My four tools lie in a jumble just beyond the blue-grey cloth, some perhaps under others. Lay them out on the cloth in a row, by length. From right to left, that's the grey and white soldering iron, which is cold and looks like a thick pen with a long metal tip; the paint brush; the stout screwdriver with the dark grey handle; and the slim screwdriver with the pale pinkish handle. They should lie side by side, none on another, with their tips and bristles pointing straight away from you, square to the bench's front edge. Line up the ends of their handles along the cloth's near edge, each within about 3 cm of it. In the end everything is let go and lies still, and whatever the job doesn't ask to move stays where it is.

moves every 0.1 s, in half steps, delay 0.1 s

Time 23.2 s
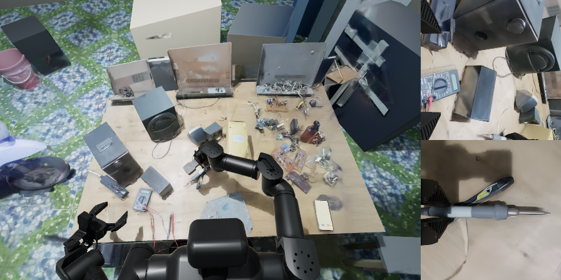C560 R494783365504600502432501574018e562696317 L393758307530558576593500463108e428739197

R499488504
hold
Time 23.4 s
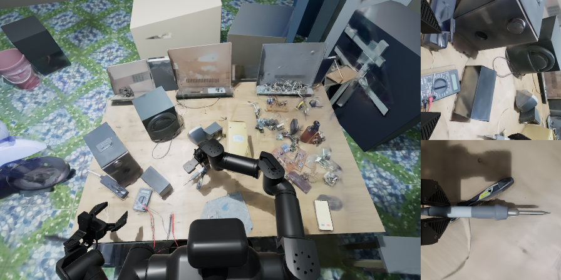C560 R494782366504600503432500574018e563695317 L393758307530558576593500463108e428739197

hold
R509494492500500506490
R515490486501498511490
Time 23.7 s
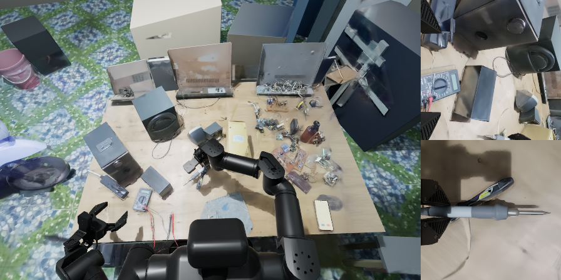C560 R494781365502600503432499574018e565695317 L393758307530558576593500463108e428739197

R533478468501496523490
R542466450502494536490
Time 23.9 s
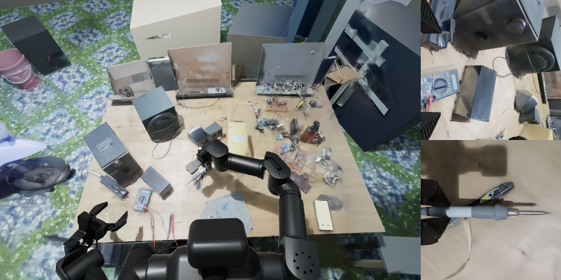C560 R496780363497600504432495573018e572695316 L393758307530558576593500463108e428739197

R561460439502498542490
R564458428502502547490
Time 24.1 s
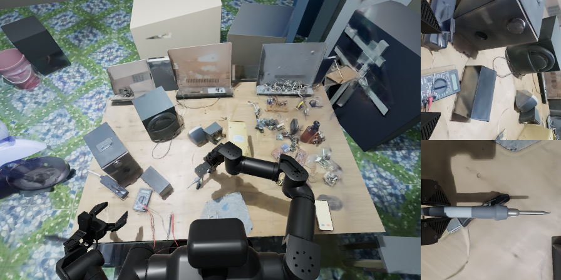C560 R502775357479598505432482571018e592696310 L393758307530558576593500463108e428739197

R567466418498516547490
R568474414490528547490e641516376
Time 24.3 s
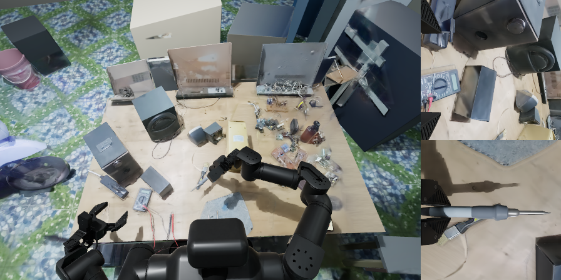C560 R509771349461592507441470575018e608697300 L393758307530558576593500463108e428739197

R560488414479540540490e607512384
R552500418471550533490
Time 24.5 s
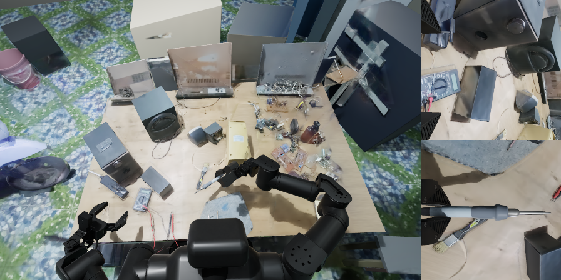C560 R514769343451587507452467581018e618698291 L393758307530558576593500463108e428739197

R540508424466552523490
R538514432463554518490
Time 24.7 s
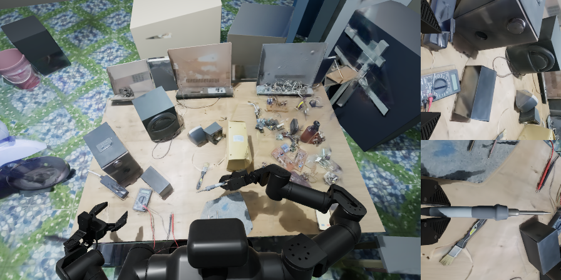C560 R519770333442581508478476595018e627697280 L393758307530558576593500463108e428739197

R528514437464552514490
R528520442461552511490
